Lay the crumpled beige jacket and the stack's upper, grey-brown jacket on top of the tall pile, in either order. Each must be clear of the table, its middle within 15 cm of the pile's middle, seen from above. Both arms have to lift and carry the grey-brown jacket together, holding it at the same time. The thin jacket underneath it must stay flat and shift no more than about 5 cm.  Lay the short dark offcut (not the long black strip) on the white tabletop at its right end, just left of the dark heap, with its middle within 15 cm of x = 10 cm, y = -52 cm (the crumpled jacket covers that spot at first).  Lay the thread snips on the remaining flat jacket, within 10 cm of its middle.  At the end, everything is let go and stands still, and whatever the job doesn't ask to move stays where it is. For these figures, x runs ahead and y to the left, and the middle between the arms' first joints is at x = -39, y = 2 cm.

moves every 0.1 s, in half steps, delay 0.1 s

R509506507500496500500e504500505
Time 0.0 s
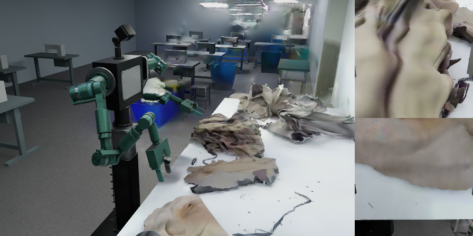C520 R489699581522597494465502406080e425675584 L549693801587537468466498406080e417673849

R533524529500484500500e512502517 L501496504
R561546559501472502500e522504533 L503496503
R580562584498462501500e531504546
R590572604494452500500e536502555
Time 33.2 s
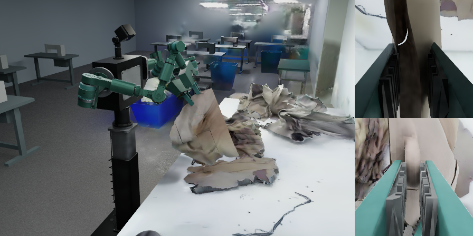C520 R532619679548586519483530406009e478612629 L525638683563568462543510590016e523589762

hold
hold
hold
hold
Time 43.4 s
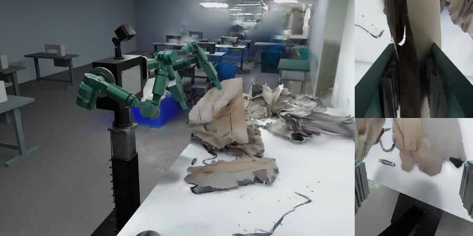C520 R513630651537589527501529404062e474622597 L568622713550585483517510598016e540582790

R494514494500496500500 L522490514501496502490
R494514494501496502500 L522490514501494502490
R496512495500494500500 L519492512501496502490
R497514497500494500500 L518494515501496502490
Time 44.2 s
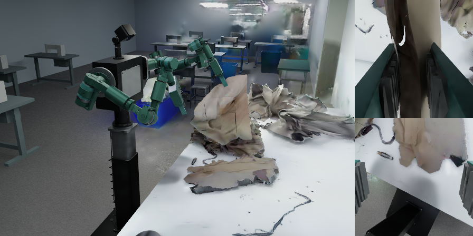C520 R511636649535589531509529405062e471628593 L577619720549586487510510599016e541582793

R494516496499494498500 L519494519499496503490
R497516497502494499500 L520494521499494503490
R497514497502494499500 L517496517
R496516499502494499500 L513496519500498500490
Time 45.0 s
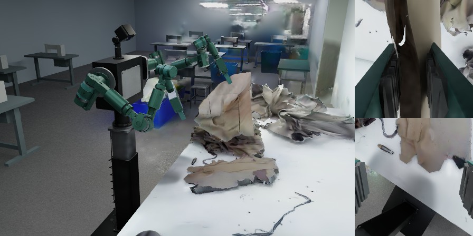C520 R509643648534587536520530407062e466635588 L584617729548587489504510599016e543582799

R498518501503492497500 L514498523498498501490
R496518499503492497500 L514498523498496501490
R496516499502494499500 L513498519
R496516501501494497500 L512498521498498501490
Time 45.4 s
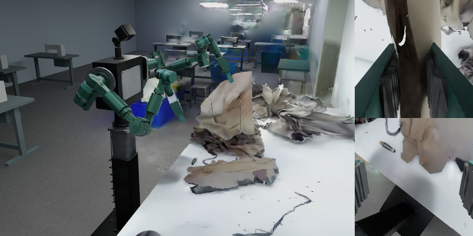C520 R508647648533586539526531409062e463639586 L587616734548587490501511599016e544582803

R497516503501492497500e483512483 L511498526
R496518501503490497500e483512481 L509498526498496501490
R496518501503492497500 L509500525
R497520503503492497500 L511500526
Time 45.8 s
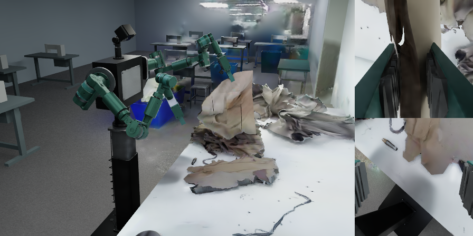C520 R507651649533584543534532412062e459643583 L590616740548587489499513599016e546583808

R499518503502492495500 L511500526499498503490
R496518501501492497500 L511500526e505514513
R498512501501494497500 L506500517500498500490e505512507
R499512503501496497500 L506502517498496501490
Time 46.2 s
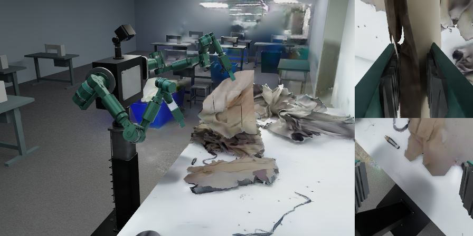C520 R507654649532583546539532414062e456646581 L591616744547588490498513599016e547584811

R499514504503494497500 L508500523
R499514504503492497500 L509500526
R497516503503492497500 L509502525498498501490
R497516503502492495500 L509502525
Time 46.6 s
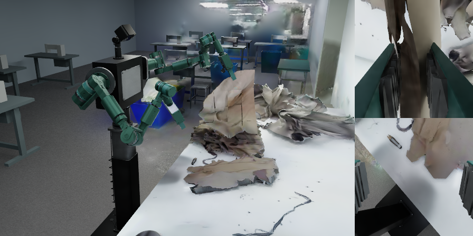C520 R507657650532581549545533417062e454649580 L593616749547588489497514599016e547585815

R499516503502494495500 L509500526498496501490
R499516503503494497500e482508485 L509500526
R497514503501494497500e486504486 L508502523498498501490
R499512504501494497500 L506504523496498499490
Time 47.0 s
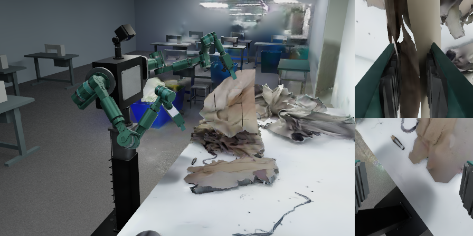C520 R507660651532579552550533420062e450652578 L595616755547588489495516599016e548587820

R499514504503492497500 L505506526494498500490
R499514504502494495500 L506508528
R499514504502494495500 L505508526496498501490
R499514504503494497500 L505508526494496500490
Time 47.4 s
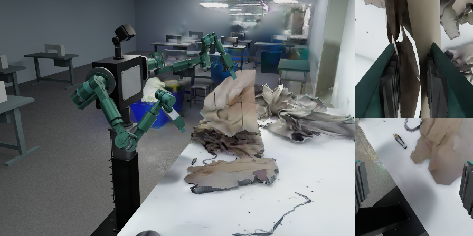C520 R506663652532577555556532423062e447654577 L596617760547587486494519598016e548590826

R499514504503494497500 L506508528494496500490
R499514504502494495500 L506508528
R499512504503494497500 L505506521496498501490e502520516
R499512504503494497500 L504508522494498500490e501524521
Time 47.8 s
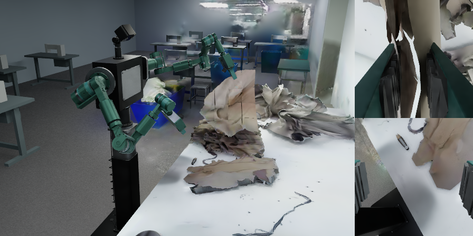C520 R506666653531575558560532427062e444657577 L597618765547587484492523597016e548593832

R502510506502496495500 L502514525494498500490
R500510506502496495500 L502514525494498500490
R500510506503496497500 L500514525494498500490
R502510506503496497500 L500514525494498500490
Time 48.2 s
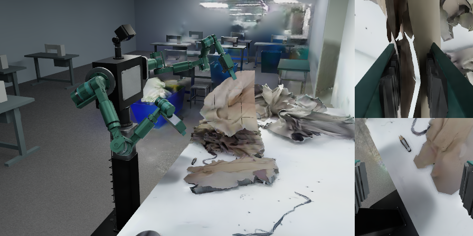C520 R506668654532572561564531430062e441659576 L597622771547586480491528596016e548598839

R500510506502494495500e488502491 L500512525494498500490
R499512504501494496500e488502491 L500514525492498501490
R501510504501496497500 L501512521494498500490
R502508506503498497500 L501514521494498500490
